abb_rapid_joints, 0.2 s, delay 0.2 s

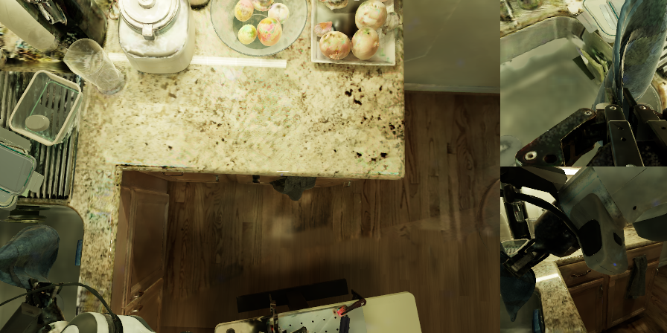R joints 21 32 47 -99 -100 150 -90, 405 697 179, 61 54 -58, 68 -73 2, 8. Camera 511 139 1044, 11 -3 -99, -16 -99 1
MoveAbsJ [21.0,32.5,46.9,-99.3,-99.8,149.8,-90.0], vmax, fine, tool0;
g_MoveTo 8.3;

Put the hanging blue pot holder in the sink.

MoveAbsJ [25.2,45.0,47.3,-89.5,-92.7,150.0,-105.1], vmax, fine, tool0;
g_MoveTo 0.2;
